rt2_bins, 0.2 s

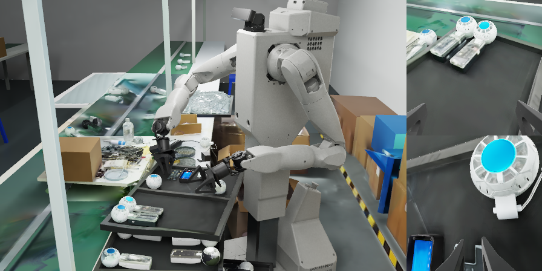R 493 -17 113, 9 64 -77, 78 -52 -35, 18. L 455 241 163, 93 -2 -36, -3 -100 -1, 89. Camera 936 1632 907, -33 -88 -34, -94 35 0

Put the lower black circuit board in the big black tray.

0 116 121 148 131 118 127 218 128 128 128 128 128 128 2
